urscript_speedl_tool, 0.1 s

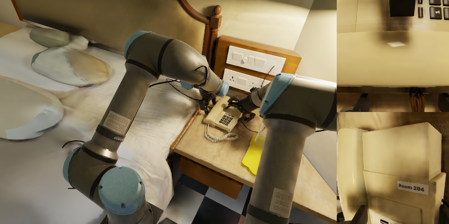R 346 828 885, -44 84 32, 68 54 -49, 88. L 246 853 954, 31 94 -15, -57 6 -82, 88. Camera 1047, 0 68 74, 100 0 0

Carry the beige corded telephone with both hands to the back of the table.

speedl(in_tool([-0.003, 0.000, -0.094, 0.00, 0.00, 0.00]), a=5) # right
rq_move(0) # right
speedl(in_tool([-0.023, 0.004, -0.077, 0.00, 0.00, 0.00]), a=5) # left
rq_move(0) # left
